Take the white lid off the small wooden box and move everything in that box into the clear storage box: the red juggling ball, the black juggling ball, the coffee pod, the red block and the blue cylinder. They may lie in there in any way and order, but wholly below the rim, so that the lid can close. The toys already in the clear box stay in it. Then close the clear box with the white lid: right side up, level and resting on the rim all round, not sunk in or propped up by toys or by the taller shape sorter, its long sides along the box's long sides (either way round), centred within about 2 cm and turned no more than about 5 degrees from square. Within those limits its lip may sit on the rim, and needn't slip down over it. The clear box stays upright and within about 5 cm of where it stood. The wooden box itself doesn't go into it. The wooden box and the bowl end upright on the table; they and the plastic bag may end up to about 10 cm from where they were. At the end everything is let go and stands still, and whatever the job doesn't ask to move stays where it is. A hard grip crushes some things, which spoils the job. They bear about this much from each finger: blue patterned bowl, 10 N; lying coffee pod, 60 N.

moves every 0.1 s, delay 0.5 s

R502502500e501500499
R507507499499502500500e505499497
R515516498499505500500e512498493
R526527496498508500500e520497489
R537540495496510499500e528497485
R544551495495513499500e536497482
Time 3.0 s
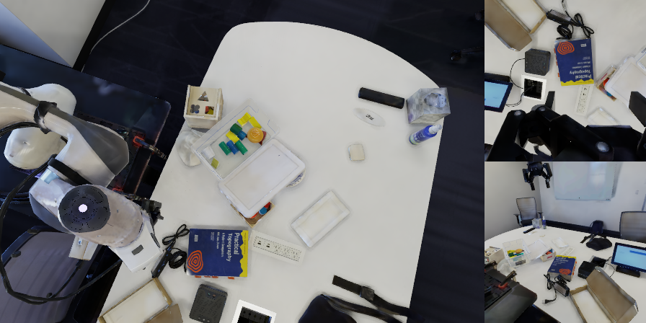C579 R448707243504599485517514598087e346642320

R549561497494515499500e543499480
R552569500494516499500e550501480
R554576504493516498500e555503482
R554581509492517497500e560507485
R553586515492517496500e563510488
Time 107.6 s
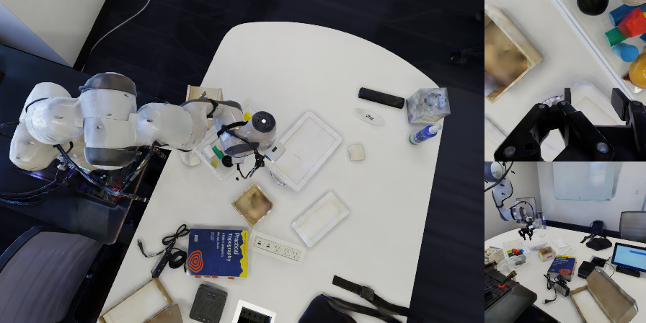C579 R520818316500600491505509599052e428680309

R531520488500529503500
R530520488500528503500
R522517493501520503500
R518520498501515502500
R513522501502511503500
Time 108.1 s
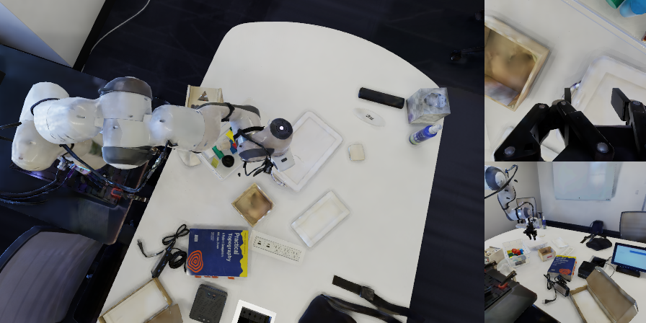C579 R530823309497599488538512592052e434691311

R509522502502509503500
R507520502503508503500
R506518502503507503500
R504515502503506503500
R503513503503505503500
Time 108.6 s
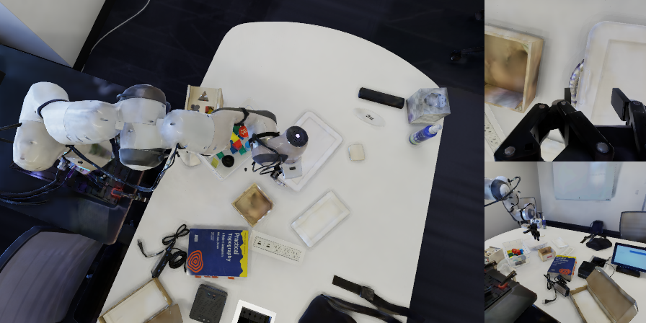C579 R539828304494599487560514579052e438704312

R502511504503504503500
R498506505503503503500
R494502505503503503500
R492500506503502503500
R492499505503502503500
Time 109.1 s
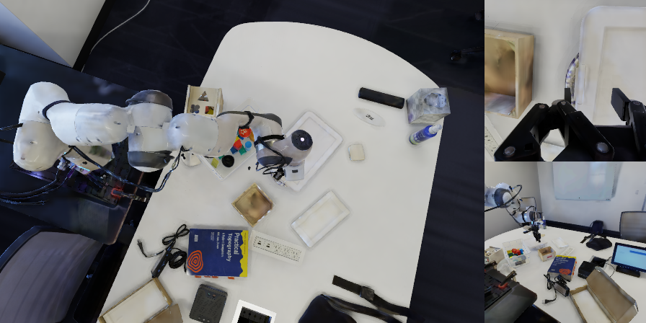C579 R542834303493599487565515575052e440713313

R492499505503502503500
R492499505503502503500
R492499505503501503500
R492499505503501503500
R492499504503501503500
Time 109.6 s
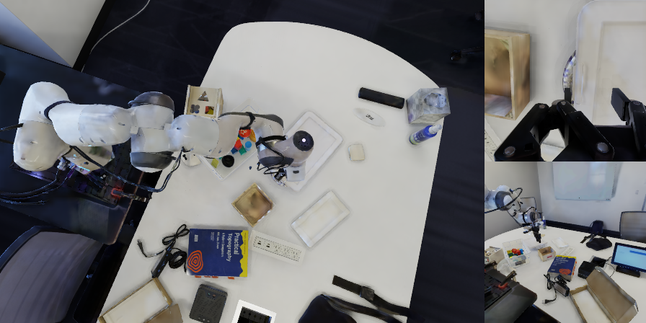C579 R543835303493599486566515573052e441716313

R494499503502500503500
R496498501
R498498500
R500498500
hold
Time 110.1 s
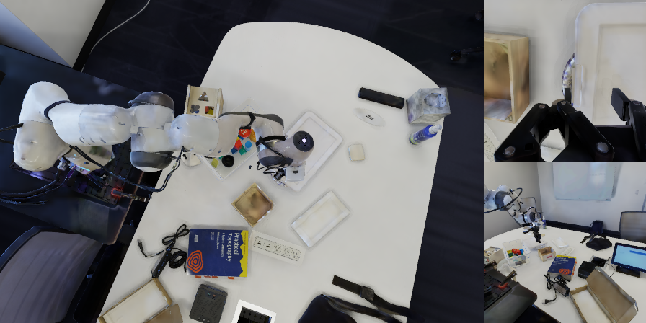C579 R542835304492599488568514572052e441716313

hold
hold
hold
R501506498
R502510497
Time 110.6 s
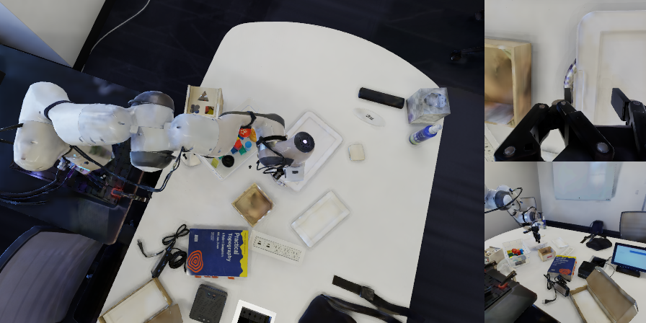C579 R541835304490599489567515573052e441716313

R502512496500499501500
R503514497
R505516497
R506517498
R506517498
R503514498
R501511499
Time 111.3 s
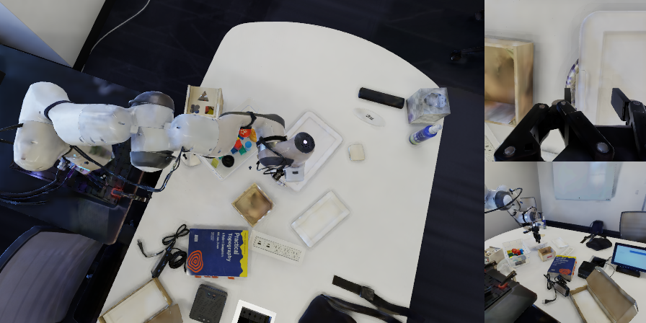C579 R540835303489599489566516573052e441717313

R501508499
R503506499
R503506499
R503506499
R503506499
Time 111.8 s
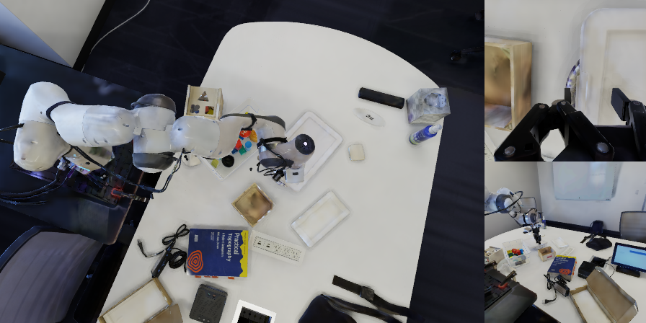C579 R540839303488599489566516574052e441720313

R503506499
R503505499
R504504499
R504502499
R504501499
R502500500
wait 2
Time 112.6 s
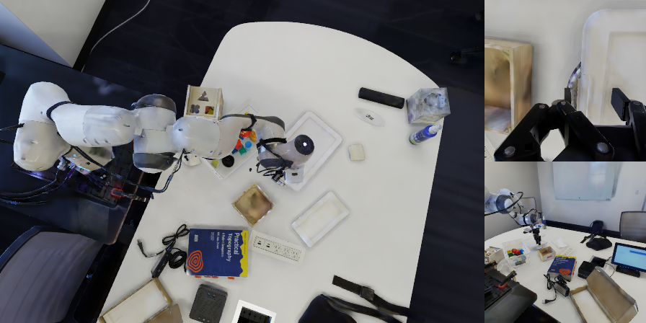C579 R540840303488599489566516574052e441721313

hold
hold
R499500500500500500460
R499500500500500500460
R499500500500500500460
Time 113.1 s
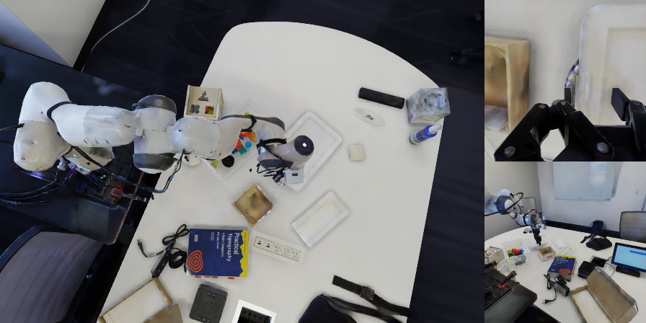C579 R541841303489599489566515574052e441722313

R499500500500500500460
R499500501500500500470
R499500501500500500472
R499500501500500500473
R499500501500500500473
hold
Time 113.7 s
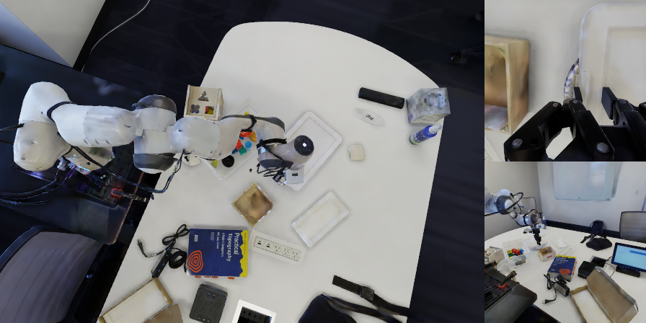C579 R541840303489599489566515574027e441722313

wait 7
R499494497
R499489494
R499467494501501500490
R500446495502502499490
R497427497503503497490
R492417499504503497490
R474433502504503497490
R457453504504504498490
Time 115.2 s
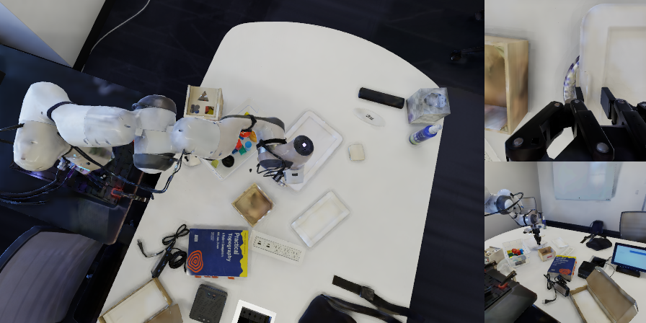C579 R541840302490599489566515573027e440718312

R446473505504504499490
R439487506504504499490
R438492506504504499490
R439492505503504498490
R441490505503504498490
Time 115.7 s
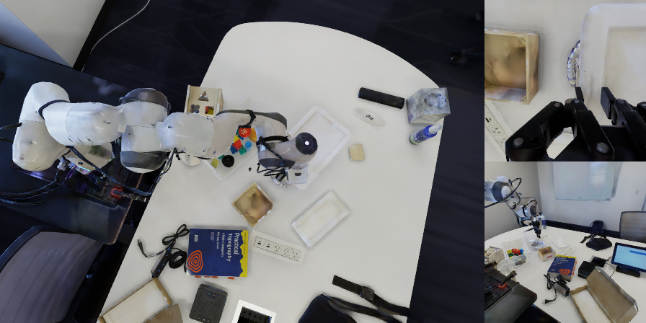C579 R541817302495600492568509573027e437700310

R443488504503504497490
R445487504503504497490
R446487504503504497490
R447487503503504497490
R449487503503504497490
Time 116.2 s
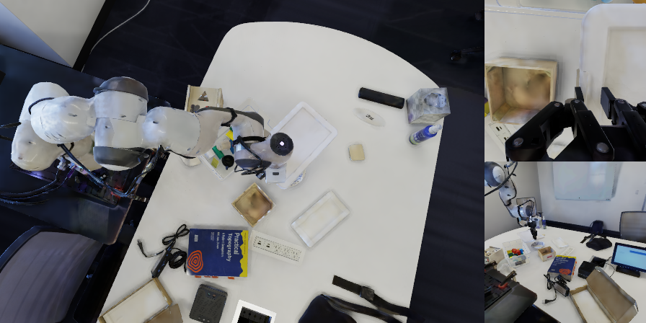C579 R524817304495600496570506571027e430683309

R451487503502504497490
R452487503502504496490
R454488503502504496490
R454490503502504496490
R455492502502504497490
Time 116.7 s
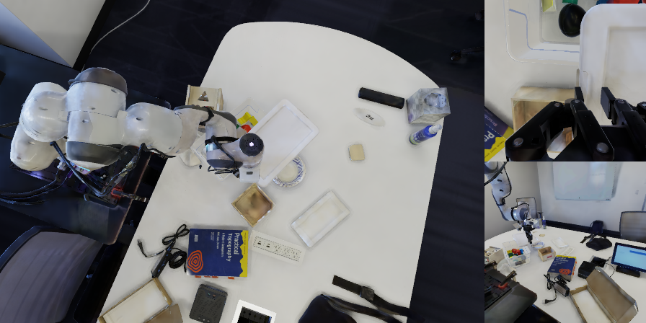C579 R502818306498600499571502570027e421670308

R459493501502504497490
R473493499502503497490
R480495498501503497490
R487497498500502497490
R490498498500502497490
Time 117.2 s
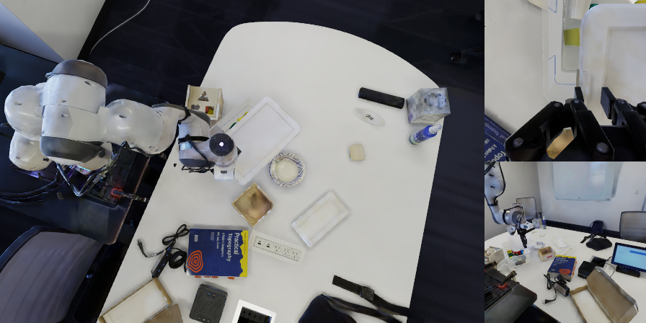C579 R482818309500600501573499569027e413662308

R493499497
R496498495
R499497494
R502496493
R503496493
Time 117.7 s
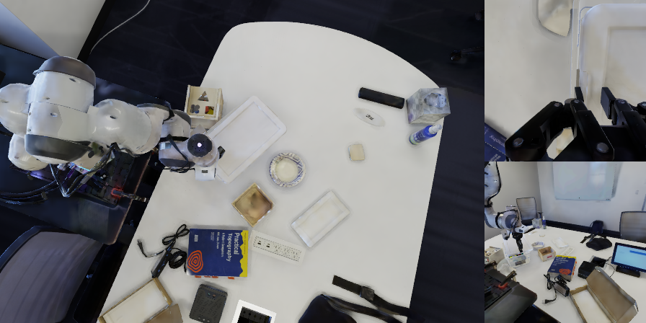C579 R471819310501600503574497567027e409659308

R503497493
R503497494
R504496495
R506494495
R508494495
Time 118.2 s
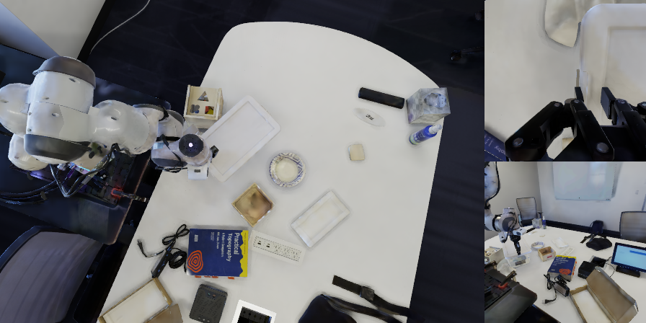C579 R465822311502600504574496567027e409659308

R509493495
R509493495
R509493495
R509494495
R508495496
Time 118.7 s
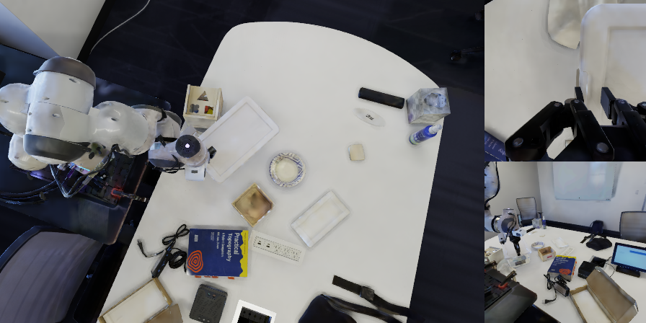C579 R463822311502600504575496566027e409659308

R506498497
R504500498
R502501499
R502502500
R501502500
R500502500
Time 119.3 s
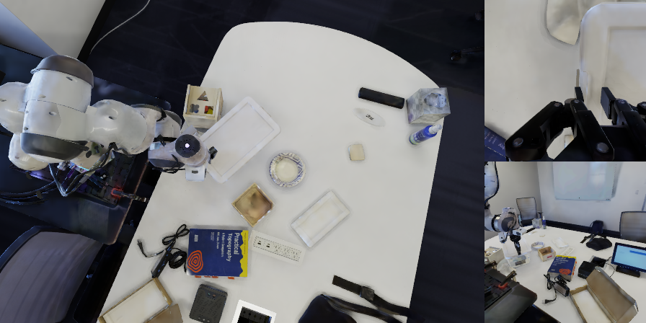C579 R465820310504600503575495566027e408658308

R500503500
R500503500
R500503501
R500503501
R500502501
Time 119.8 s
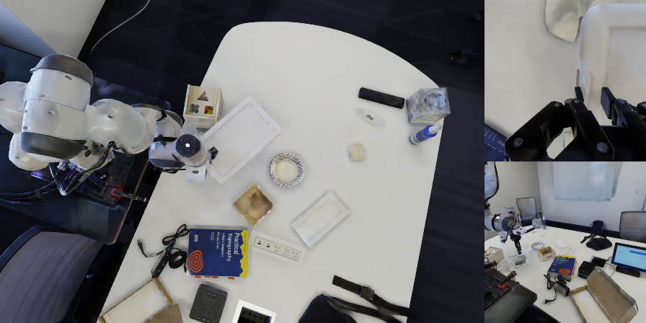C579 R466820309504600503575495566027e408658309

hold
hold
hold
hold
hold
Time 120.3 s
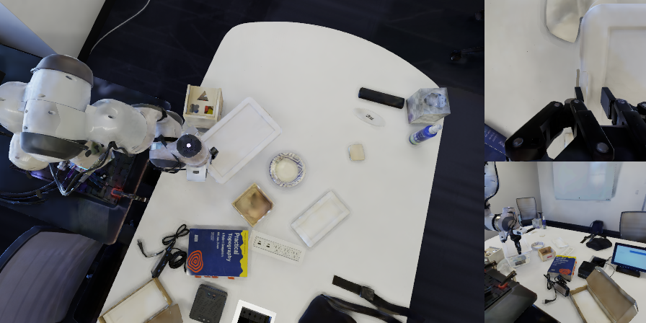C579 R466820309503600503575496566027e408658309

R498502503
R495504506
R495507506
R497510504
R499512501
R501513499
R503510499
R504507499
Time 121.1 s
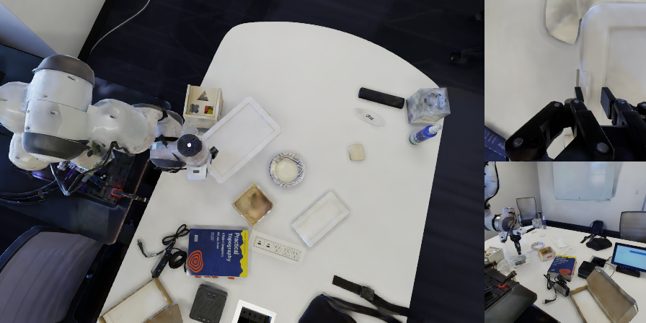C579 R465821311502600503575496566027e409659309

R506503502
R508500504
R508499503
R507499504
R506499504
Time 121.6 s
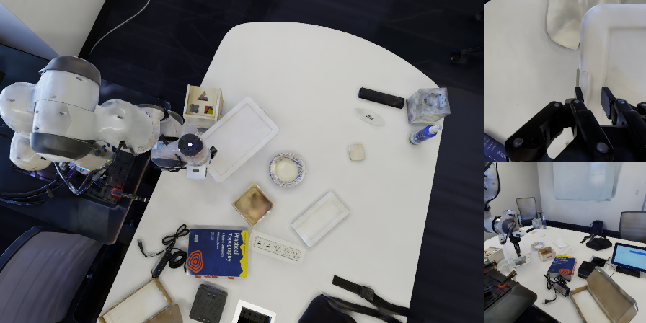C579 R464825311501600503575497566027e412661309

R504501503499499500490
R503502501
R502504500498500501490
R502504500497500502490
R502504500498500502490
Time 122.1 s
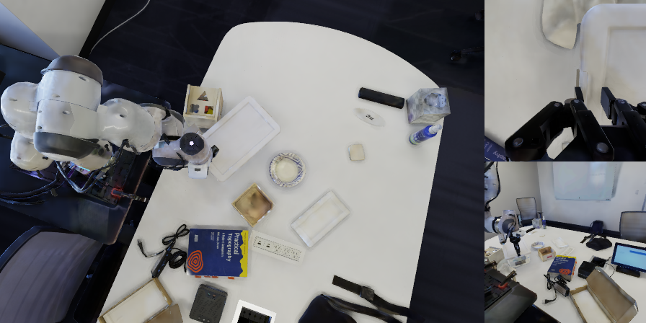C579 R466825313502600503575497566027e412661310

R502502500
R502502500
R501502499
R501502500
R501502500
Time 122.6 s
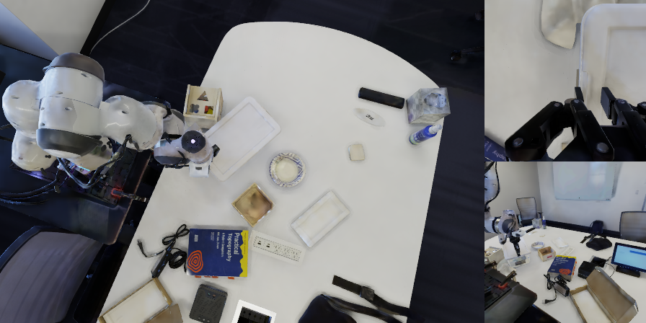C579 R466825313500600501575499566027e413662312

R501502500
R501502500
R501502500
R501502500
R501502499
R501502499
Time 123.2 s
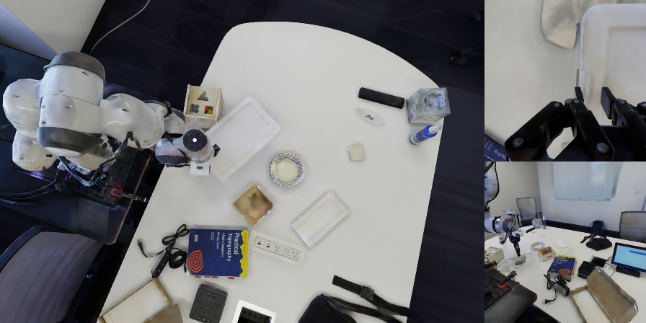C579 R466825313500600500575500566027e413662312

R501502499
R501502499500499500516
R501501500500499500516
R501501500500500500516
R500501500500500500511
R498500499
R497498499
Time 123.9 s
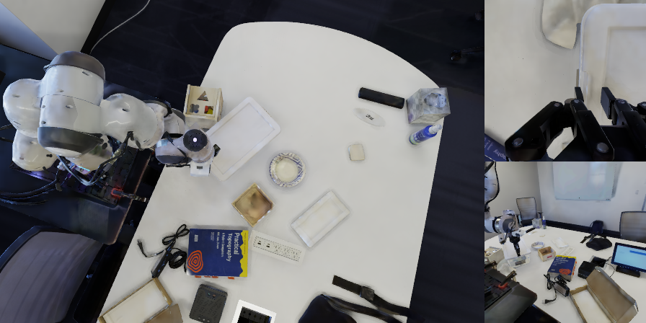C579 R466825313500600500575500566027e414662312

R497498499
R497498499
R497498499
R497498499
R497498499
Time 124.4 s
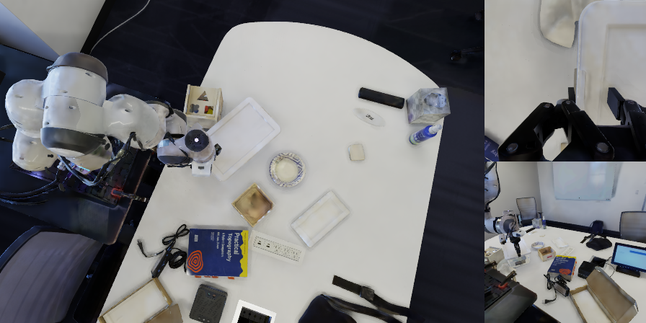C579 R467826313500600500575500566044e414663312

R497498499
R497498500
R497498500
R495478501
R493459501
R499441500
R504429500
R512425498
R516425498
R519429498
R522431498
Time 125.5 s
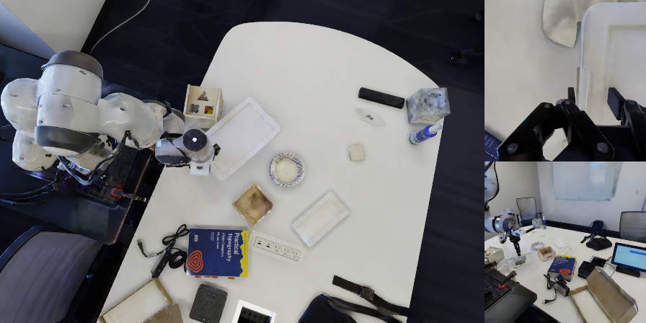C579 R466823312500600500575500566044e411660313

R519451500
R513470502
R508488504503499501500
R505498505503499502500
R505500505503499502500
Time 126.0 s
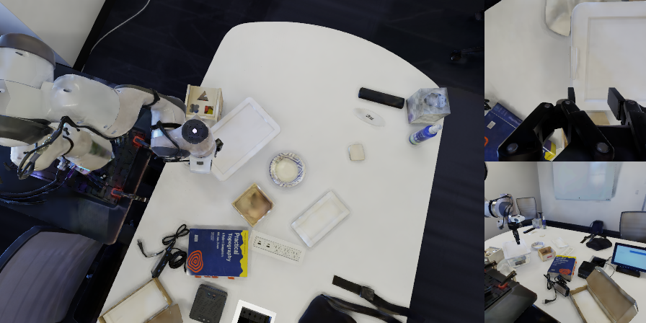C579 R471796310500600498575501566044e392648315

R505500505503499502500
R506499504502499501500
R507500503
R505501502
R503501501
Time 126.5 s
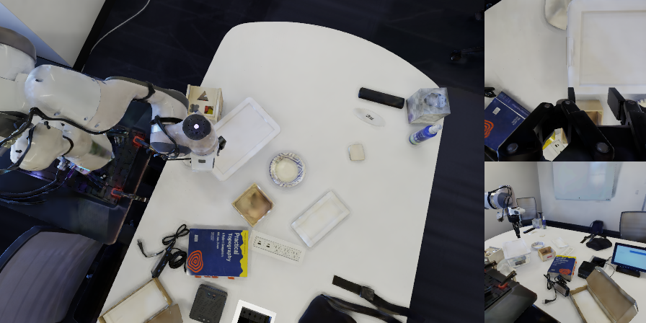C579 R473788310501600498576501566044e385646316

hold
hold
hold
hold
hold
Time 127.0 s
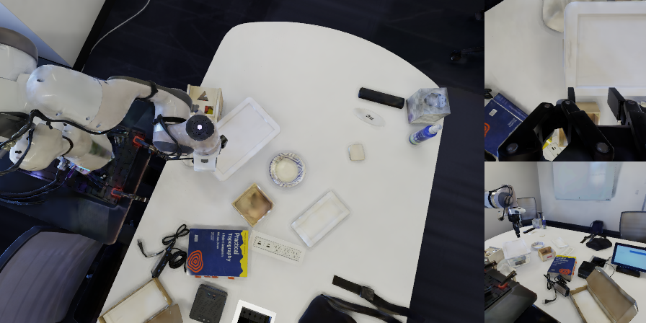C579 R475788311500600500575500566044e386646316

hold
hold
hold
hold
hold
